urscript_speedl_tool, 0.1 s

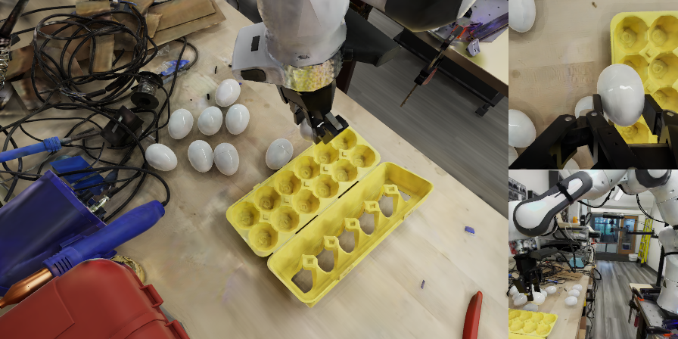R 91 496 334, 17 98 10, 59 -2 -81, 43. Camera 603, 0 89 46, 100 0 0

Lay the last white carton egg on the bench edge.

speedl(in_tool([0.029, -0.042, 0.019, -0.04, 0.24, 0.00]), a=5)
rq_move(245)
